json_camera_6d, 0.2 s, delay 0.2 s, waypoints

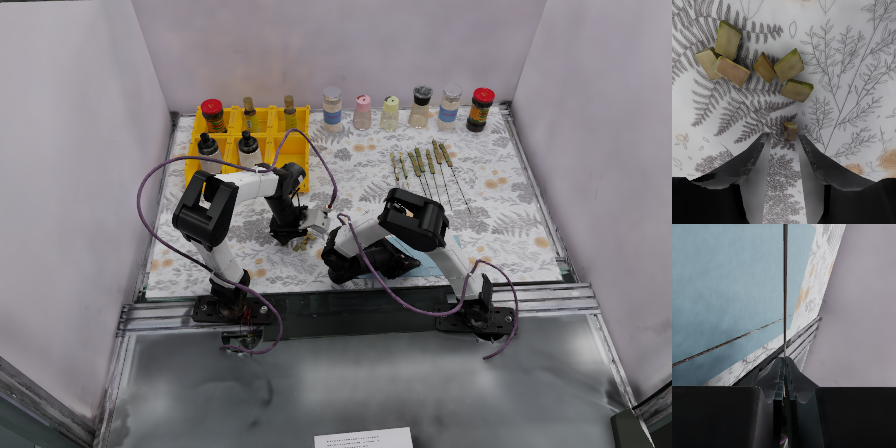R 205 98 1320, 75 -13 64, 35 -75 -57, 1. L -134 39 1384, 26 62 74, -17 79 -59, 22. Camera 1155, 0 -61 -79
{"right": {"position": [0.205, 0.098, 1.320], "rotation": [-0.556, -0.651, 0.517, 0.349, -0.747, -0.566], "gripper": 0.001}, "left": {"position": [-0.134, 0.039, 1.384], "rotation": [0.950, -0.028, -0.312, -0.172, 0.787, -0.592], "gripper": 0.022}}

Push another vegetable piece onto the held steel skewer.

{"right": {"position": [0.205, 0.097, 1.320], "rotation": [-0.552, -0.655, 0.516, 0.356, -0.745, -0.564], "gripper": 0.000}, "left": {"position": [-0.137, 0.052, 1.393], "rotation": [0.954, -0.029, -0.299, -0.164, 0.783, -0.600], "gripper": 0.023}}
